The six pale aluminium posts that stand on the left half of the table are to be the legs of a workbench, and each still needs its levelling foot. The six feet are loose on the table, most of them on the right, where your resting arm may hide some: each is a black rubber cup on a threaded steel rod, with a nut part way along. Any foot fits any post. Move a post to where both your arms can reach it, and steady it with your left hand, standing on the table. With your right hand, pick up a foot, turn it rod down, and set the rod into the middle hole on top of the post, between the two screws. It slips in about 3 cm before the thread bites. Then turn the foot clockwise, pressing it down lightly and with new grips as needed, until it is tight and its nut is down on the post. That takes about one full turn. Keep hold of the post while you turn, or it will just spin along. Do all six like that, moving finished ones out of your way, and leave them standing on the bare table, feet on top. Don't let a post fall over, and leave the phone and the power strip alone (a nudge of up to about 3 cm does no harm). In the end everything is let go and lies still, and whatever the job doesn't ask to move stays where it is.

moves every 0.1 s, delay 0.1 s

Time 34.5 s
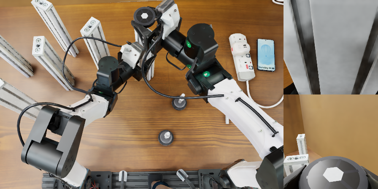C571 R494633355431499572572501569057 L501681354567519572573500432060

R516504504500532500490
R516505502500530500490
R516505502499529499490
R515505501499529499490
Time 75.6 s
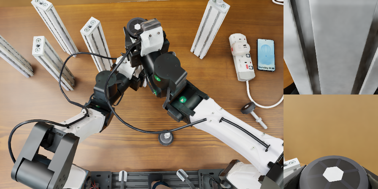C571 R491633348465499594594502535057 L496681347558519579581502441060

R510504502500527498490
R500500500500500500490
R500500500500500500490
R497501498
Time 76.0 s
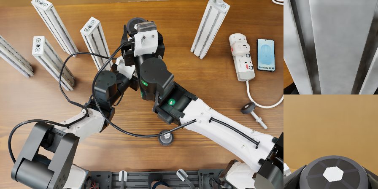C571 R492633348478498598597502522057 L496681347558519579581501441060

hold
hold
R500501499500500500538
R500501499500500500538
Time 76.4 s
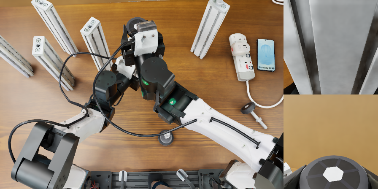C571 R492633348478498598597502522072 L496681347557519580581501441060

R500500499500500500522
hold
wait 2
R503499487
R506496475
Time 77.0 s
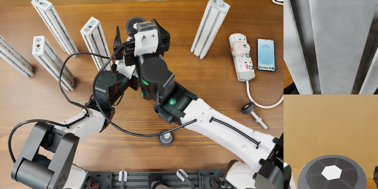C571 R492633348478499598598502522093 L495681347557519580581501442060

R515493454498499500500
R524489441497498499500
R545501452490496496500 L500488500
R561516469482495493500 L500477500
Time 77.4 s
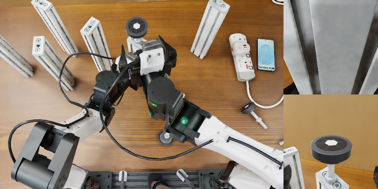C571 R499634331475507596597495526093 L495681347557520580581500442060

R567529483477492493500 L500458500
R562532488475489495500 L502442500504501498490
R555536487473485495500 L497433497507500496490
R549540486472482494500 L492424494512500494490
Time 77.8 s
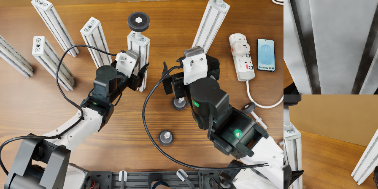C571 R529646327479539590595488527093 L493681345553535577583498444060

R545539484474480494500 L474423487516496493490
R542535483476477494500 L456424483519491493490
R540532483479476495500 L438430478520486493490
R539529486482475495500 L431445474517483495490
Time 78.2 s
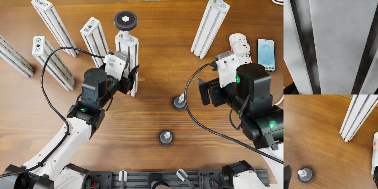C571 R554665321481571567593491537093 L480673339545533583588498453060

R539530489484475495495 L427456474515480497490
R542532491486476494495 L427458475515479498490
R545534492488477493500 L427456477516477499490
R548536493489479492500 L427455477516475500490
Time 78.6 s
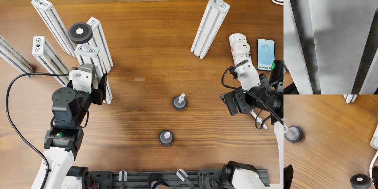C571 R569679315478587545587497549089 L456673331522533592597498477060

R550540492489480491500 L426456477515473501490
R552544491489482491500 L425459477515472502490
R551546489489484491500 L424461477514471504490
R548547488489486491500 L424463476513470505490
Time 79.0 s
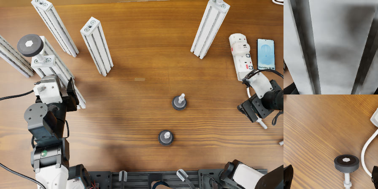C571 R590696311480595525579500561089 L425671322484531594598499518060

R529532490492489494500 L425464476512470506490
R512517492495493498500 L425464476511470506490
R503506496498495500500 L424464477511472507490
R501504498 L422463477510472508490
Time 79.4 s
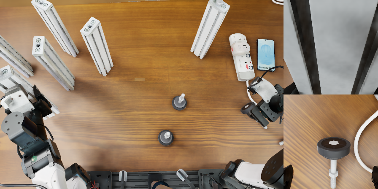C571 R597703309484597518573499568089 L398672314450532580585500553060

R500504499 L422458478510474510490
R499503499 L421453479510476511490
R499502500 L423448483511479513490
L426444486511481515490
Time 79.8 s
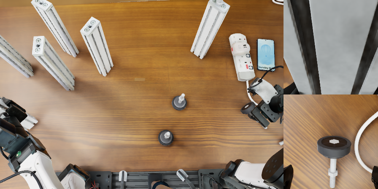C571 R597704309484597517572500569089 L375678305430536562567501575060

L444452492511488515490
L459462496510492514490
R499499501 L476460501509497513490
R499499502 L486455505508500513490
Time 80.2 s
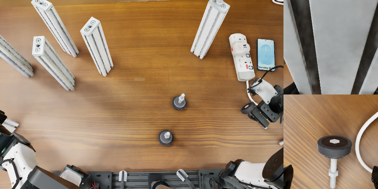C571 R597704309483597516573501569089 L359681300420534549553501585060

R499499502 L490450506509502514490
L491448506509502514490
L491449506509502514490
L492450507509502514490
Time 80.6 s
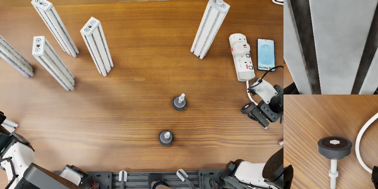C571 R597704309483597517573501569089 L358680300419533549552501585060

L493453506508502512490
L495462505506502509490
L499474503504502507490
L501486502502502504490
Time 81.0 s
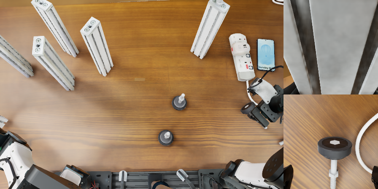C571 R597704309483597517573501569089 L356670301417522551552501585060

L501496502
hold
hold
hold
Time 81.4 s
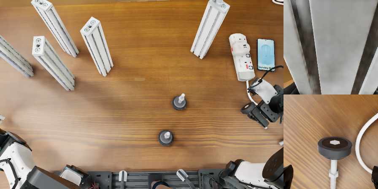C571 R597704309483597517573501569089 L356669302417520552554501584060

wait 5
R501508502500501499495 L500511500
R500517503500502499495 L500521500
R499527502500503500494 L500532499
R493536496497503502500 L503550498497500494490
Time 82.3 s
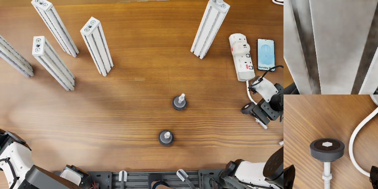C571 R599706312485597520573497568084 L355665303416513553554501584060

R489538494495502503500 L506559496495500491490
R488535494496502503500 L508554497495500491490
R488532494496501502500 L508542497496500493490
R488531494496501502500 L507536497497500494490
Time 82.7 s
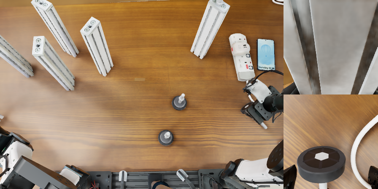C571 R598717313484597520574498567082 L354673303416515553553501585060

R492523495497501501500 L507533496497500494490
R492514490496501501500 L508533496496500493490
R493508490497501501500 L509532496496500493490
R494507491497501501500 L508530496496500494490
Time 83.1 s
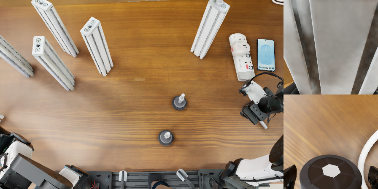C571 R597721314484597520574499567082 L354674303416514553553501585060

R494507491 L508530496496500494490
R494507492 L508530496496500494490
R496505493 L507526497497500494490
R498503496 L504515498498500497490
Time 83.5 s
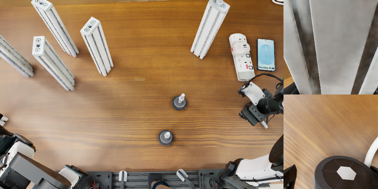C571 R596722312483597518575501566082 L356680302417520552553501585060

R500502497 L502504500
L501502500
L501502500
L501502500
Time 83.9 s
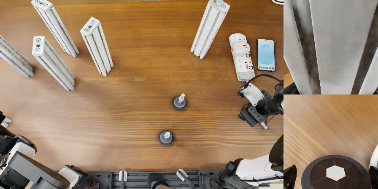C571 R595722311483597517575501566082 L356681302417520552553501585060

L501502500
L501502500
L501502500
L501502500
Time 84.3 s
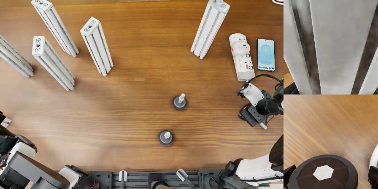C571 R596722311483597517575501566082 L356681302417520552553501585060

L501502500
hold
hold
R500500500500500500463 L500502500500500499534
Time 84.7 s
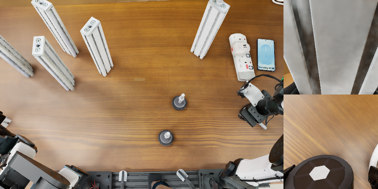C571 R596722311483597517575501566082 L356681302417519552553501585060

R500500500500500500463 L500502500500500499534
R500499501500500499483 L501505499499500498522
R500499500500500500489 L501506499499500497500
R499499500500500500489 L501506499
